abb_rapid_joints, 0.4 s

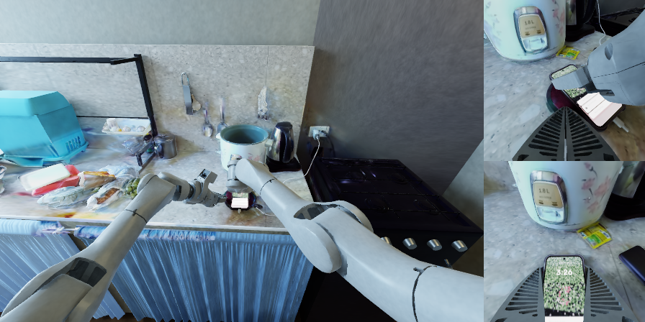R joints -4 15 -27 -43 39 -39 -42, 768 26 25, 67 -3 -74, -4 -100 0, 80. L joints 25 22 21 -85 -6 49 -33, 705 98 19, 58 -47 -67, -63 -78 0, 0. Base. Camera 51 23 626, 85 0 -53, 0 -100 1
T_ROB_R: MoveAbsJ [-4.1,14.9,-26.6,-43.1,39.2,-39.2,-42.3], vmax, fine, tool0;
T_ROB_R: g_MoveTo 80.5;
T_ROB_L: MoveAbsJ [25.3,22.3,20.9,-84.8,-6.3,48.9,-33.5], vmax, fine, tool0;
T_ROB_L: g_MoveTo 0.0;
Set_base [0.0,0.0,0.0];

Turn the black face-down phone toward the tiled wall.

T_ROB_R: MoveAbsJ [-4.3,14.8,-26.5,-43.4,39.2,-39.2,-42.3], vmax, fine, tool0;
T_ROB_R: g_MoveTo 100.7;
T_ROB_L: MoveAbsJ [25.1,22.3,21.1,-84.3,-6.3,49.4,-33.5], vmax, fine, tool0;
Set_base [-0.1,0.0,0.0];
